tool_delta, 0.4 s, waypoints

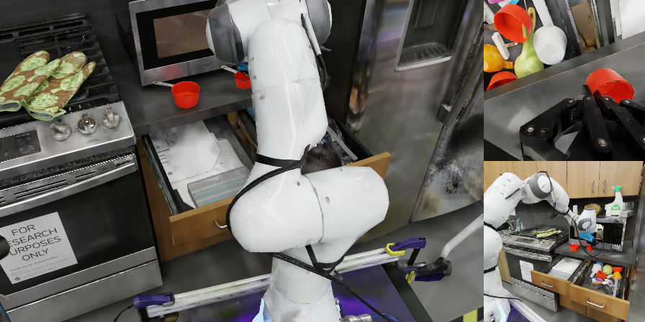R 28 812 1258, -10 95 29, -100 -9 -4, 6. Camera 895, 0 68 73, 100 0 0

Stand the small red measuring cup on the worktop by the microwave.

R462530534501501502494
